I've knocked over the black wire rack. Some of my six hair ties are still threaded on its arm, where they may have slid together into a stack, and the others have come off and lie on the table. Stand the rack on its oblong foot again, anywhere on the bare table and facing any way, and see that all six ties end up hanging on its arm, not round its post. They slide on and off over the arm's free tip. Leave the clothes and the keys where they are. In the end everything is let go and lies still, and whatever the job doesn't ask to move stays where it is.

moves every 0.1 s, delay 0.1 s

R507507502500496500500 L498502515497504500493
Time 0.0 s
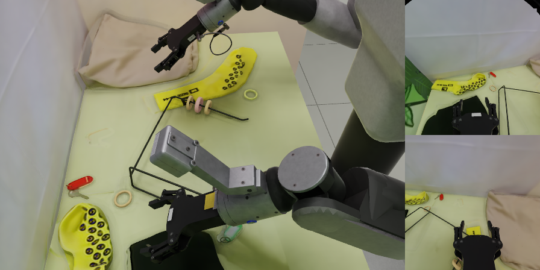C549 R465626416421560486482499598070e592616438 L472625306420560508509500600071e598614291

R514514504499493500500 L496505530494509500493
R518519508500493499500 L495505535493511501500
R521520507501491499500 L496506534492511501494
R525522507501490498500 L497507536491513501494
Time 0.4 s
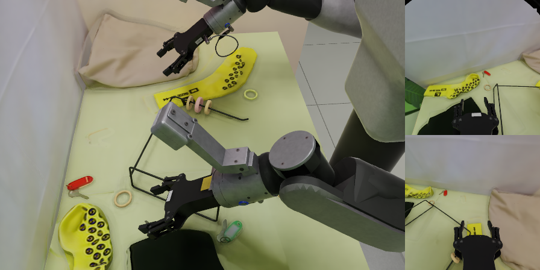C549 R471631417423559476470500595070e599613445 L471628318421560512522510597063e595613287

R520518507501493498500 L498504527494510501500e487494483
R522517506500493498495 L499504526493511501494
R528518504500490499495 L498506530490514501495
R521515505501494498500 L499504521494509500500
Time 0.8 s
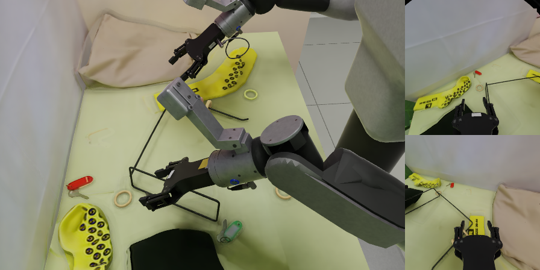C549 R480637418427559465458501591066e607606453 L471630331423561519539521590055e590611281

R523514504501493498500 L499503519494509501495
R530511501500490499500 L499505525491513502495
R523511504501494498500 L499504518494509501500
R524510503501494498500 L499504517493509501500
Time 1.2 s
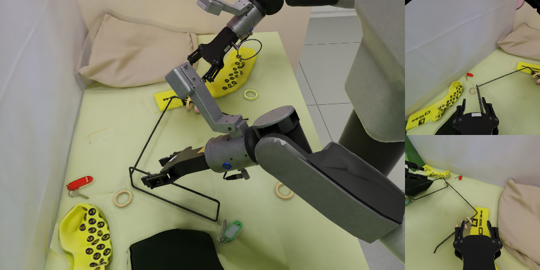C549 R490642419432561459449501586066e615600458 L470632339425562524550529582051e583609277

R530508501500490500500 L500505523491513501500
R523508503501494499500 L500503516494509500500
R524509504501494498495 L498502514494509501493
R531507502501491499495 L500505521491513502493e474486488
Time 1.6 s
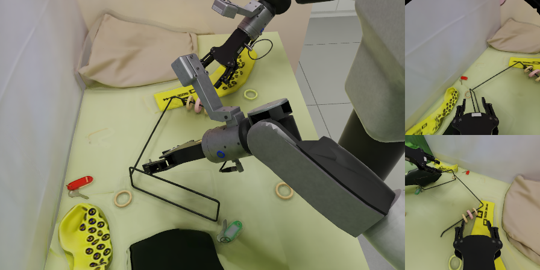C549 R499643418437561451439501579064e620593461 L471634346428564529561537570048e576606274

R523507503501494498500 L500503515493509501495
R524506503501494498500 L499503514493509501495
R531503503501491500500 L499505520491513501500
R524504503501494499500 L499503514494509501500
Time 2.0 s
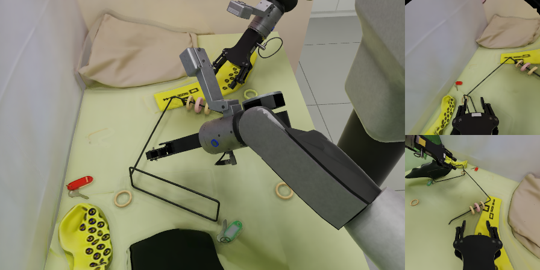C549 R512646419444562445430501572061e626585464 L471636355433566533571545554041e567601271

R524504504501494499500 L498501513494509502500
R531502504501491500500 L500505519491513501500
R523504505501494499500 L499503513494509501500
R523504506502494498500e507482506 L498501513494509502500
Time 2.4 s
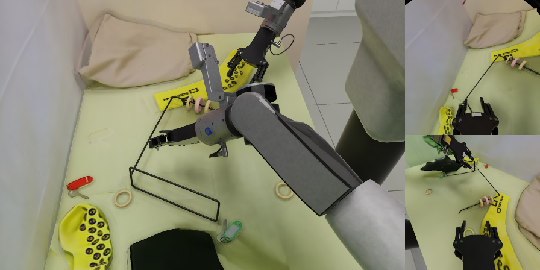C549 R520646420450563441424501565061e630579465 L471637360436568536576550541040e560597271

R531503507502491499500 L500504518491513501500
R523503506501494499500 L499502514494509501500
R509503504 L497500514494509502500
L500504518491513501500
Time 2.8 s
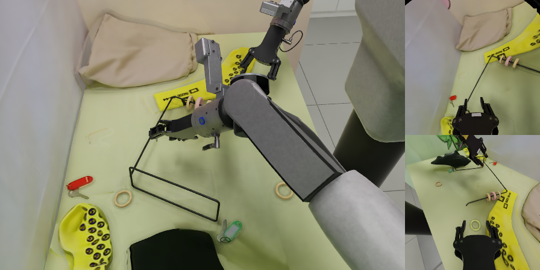C549 R528647421455564438419500559061e632574466 L472639366441571538580555524040e552593272

L499503522490515501500
L498503521490515502500
L497501513494509502500
L498501511495507501500
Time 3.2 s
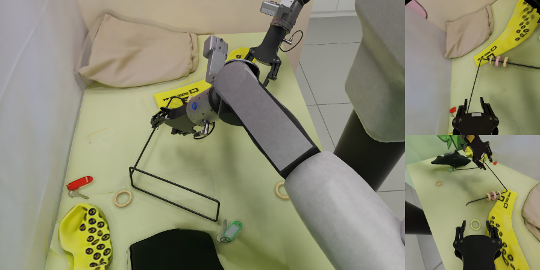C549 R528647421455564438419500559061e632574466 L472640374447575540582558502040e543588275

L499503512494509501500
L499501513494510501500
L499501507496505501500
L498500506497504501500
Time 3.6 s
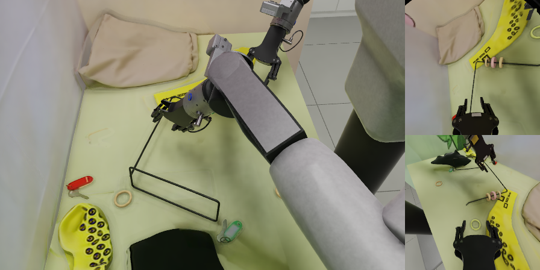C549 R528647421455564438419500559061e632574466 L472641378450577540581558488040e538584278

L499502507496505500500
L498500507496506501500
L499500507496506501500
L499501506496505500500
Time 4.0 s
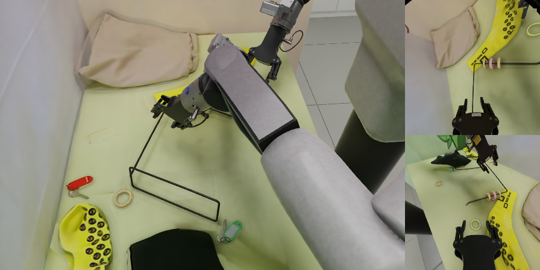C549 R528647421455564438419500559061e633574466 L472642381453579539579557479040e535582280

L499501507497504501500
L499500504499502501495
hold
hold
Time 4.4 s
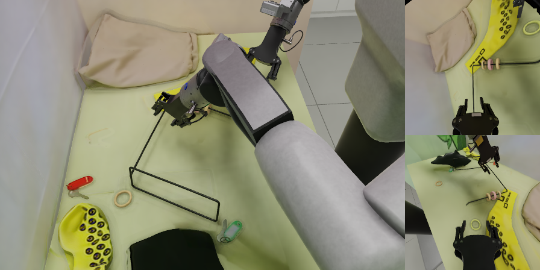C549 R528647421455564438419500559061e633574466 L472642383454579539578558475037e534581282

hold
hold
L495508503500500500494
L490516506500500500494
L490520507499500499491
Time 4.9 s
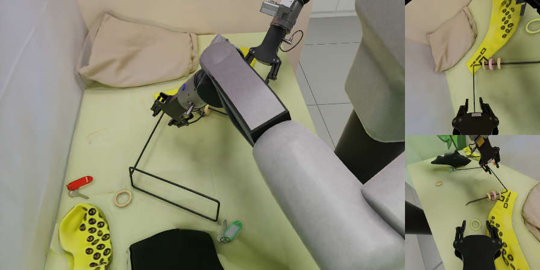C549 R528647421455564438419500559061e633574466 L469645384454579540578558475031e533582284

L491521507499500499494
L492517507500500500495
L494515506
L495513505
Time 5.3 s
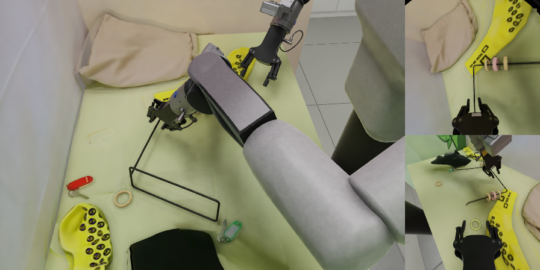C549 R528647421455564438419500559061e633574466 L466651386454580539578557475025e532584289

L496512505
L499507503500500500475
L501503502500500500475
L501501501500500500487
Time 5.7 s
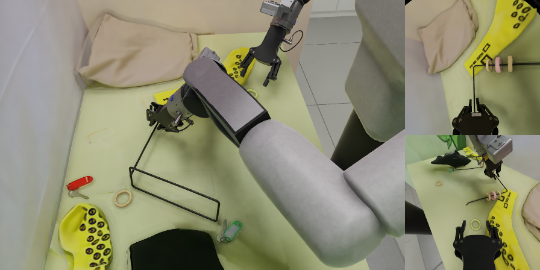C549 R528647421455564438419500559061e633574466 L464654387454580539578557475004e532585291

hold
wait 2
L501489501
L500476500
L498479500
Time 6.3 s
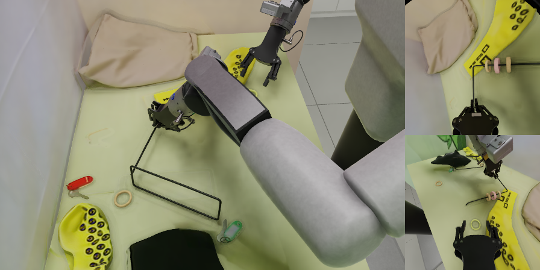C549 R528647421455564438419500559061e633574466 L465651388455580539578557475004e532584291

L497490500
L499498499
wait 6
L496490498507496498496
L492480495513492495496
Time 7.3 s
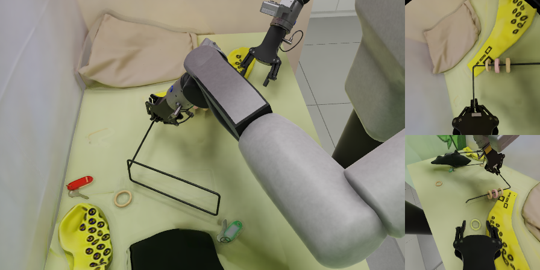C549 R528647421455564438419500559061e633574466 L464646388454579541579557479004e532583288

L489478492516490494496
L490478493516490495496
L491480493516490496496
L491480493516490496496
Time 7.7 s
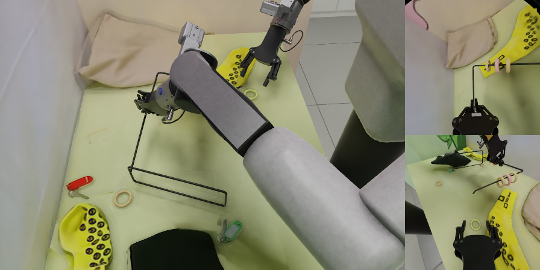C549 R528647421455564438419500559061e633574466 L460637385454572552585553503004e537587284

L491482493517490496496
L490482493517490497496
L490484492517490497496
L490484493517490498496
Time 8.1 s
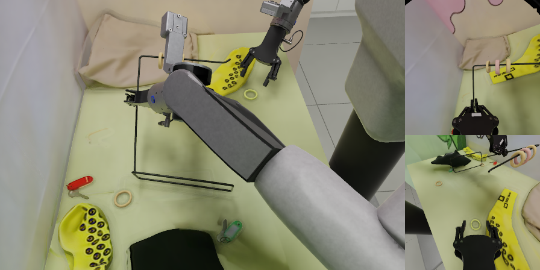C549 R528647421455564438419500559061e633574466 L455628383449560562585544527004e543592281

L491486493516490499496
L492487493517490499496
L491488493517490499496
L490490493517490500496
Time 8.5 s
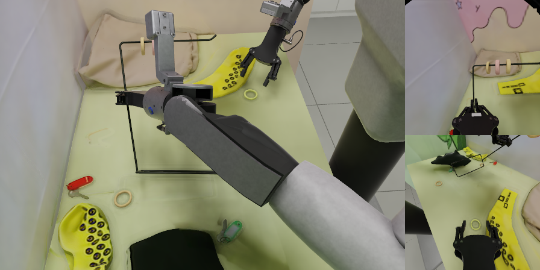C549 R528647421455564438419500559061e633574466 L451621380440544567580534549004e550598281

L491491494517490501496
L491494493517490501496
L491495494517490501496
L491497494517490501496
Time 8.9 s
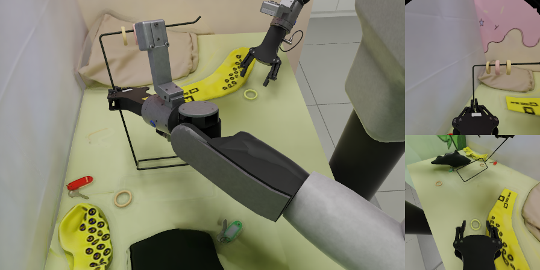C549 R528647421455564438419500559061e633574466 L446616377429525566571521567004e557604285

L491498494516491502496
L491500494516490503496
L491501494516490504496
L491504495516491504496
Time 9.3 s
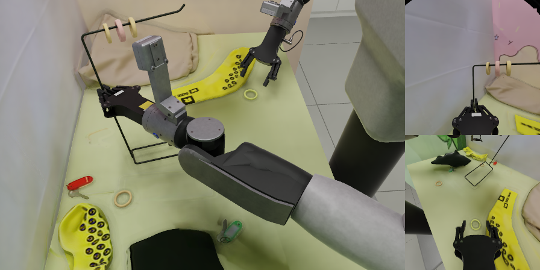C549 R528647421455564438419500559061e633574466 L441613374419503558559506581004e562610293

L490506494516490505496
L490507494516490505496
L492509496514492504496
L492510496511493504496
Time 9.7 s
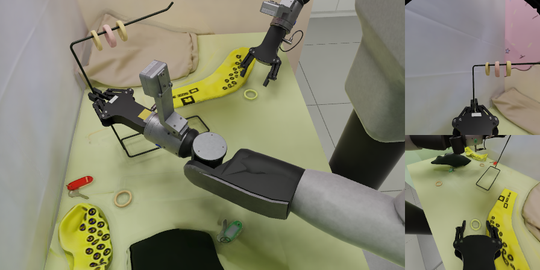C549 R528647421455564438419500559061e633574466 L437613372413486548549493587004e564612301

L494509497509494503496
L496507499505496501496
L498505500
L499506500
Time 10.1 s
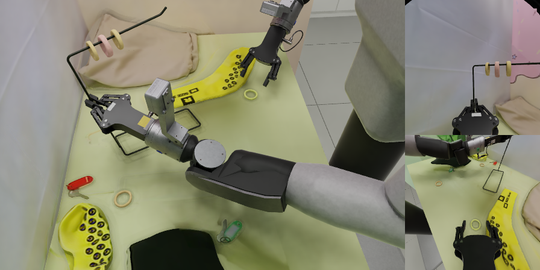C549 R528647421455564438419500559061e633574466 L436616371411480541544487589004e563613307

L499507500501500501496e493497497
L499506501e492496496
L500505502
L501502501
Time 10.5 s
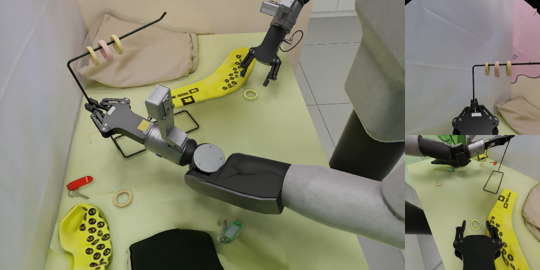C549 R528647421455564438419500559061e633574466 L435618371411479541544486589004e561612306

hold
hold
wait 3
L500501501500500500540
L500501501500500500540
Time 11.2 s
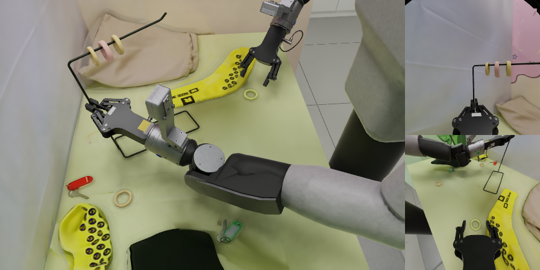C549 R528647421455564438419500559061e633574466 L435618371411478541544486589012e561612306

L500501501500500499532
L500500500500500500513
hold
hold
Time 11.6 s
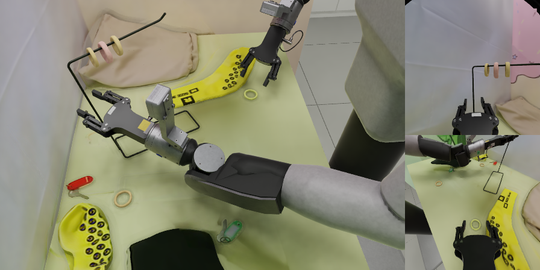C549 R528647421455564438419500559061e632574466 L435619371411478541544486589044e561612306

hold
hold
R498511498500500500493 L513503495
R496521495500500500493 L527506489
R497516496 L522509490
